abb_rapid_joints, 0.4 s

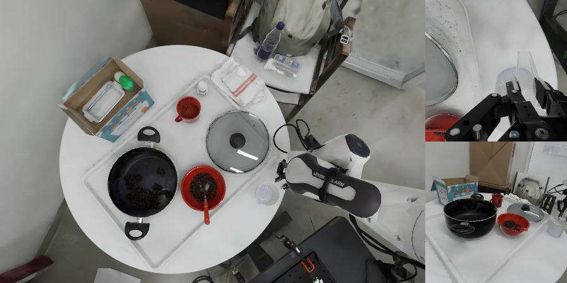R joints -53 34 16 -131 14 148 -146, 388 -210 73, -3 39 -92, -100 -8 0, 25. Camera 508 5 981, 15 -10 -98, -56 -83 0
MoveAbsJ [-52.7,34.4,16.1,-130.8,14.2,148.4,-145.8], vmax, fine, tool0;
g_MoveTo 25.0;

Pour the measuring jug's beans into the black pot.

MoveAbsJ [-52.7,34.4,16.1,-130.7,14.1,148.4,-145.7], vmax, fine, tool0;
g_MoveTo 43.0;
